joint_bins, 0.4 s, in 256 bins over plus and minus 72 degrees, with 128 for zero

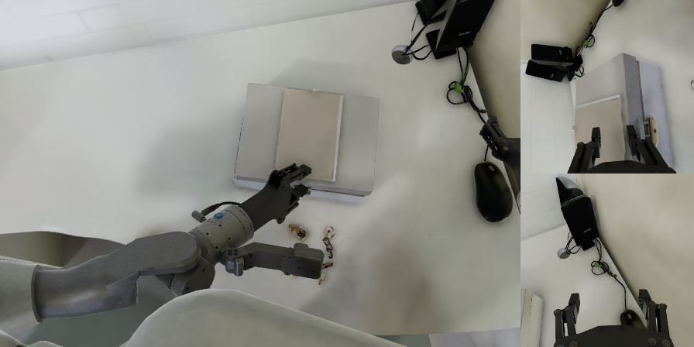R joints -7 20 0 -124 31 60 -11, 474 -234 226, 82 10 -57, 12 -99 -1, 72. L joints 6 46 55 -124 36 36 -2, 328 35 123, 74 -46 -48, -59 -13 -79, 33. Camera 126 37 917, 23 8 -97, 32 -95 0

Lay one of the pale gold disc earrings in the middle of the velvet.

128 128 128 128 128 128 128 255 110 147 126 125 119 98 98 118
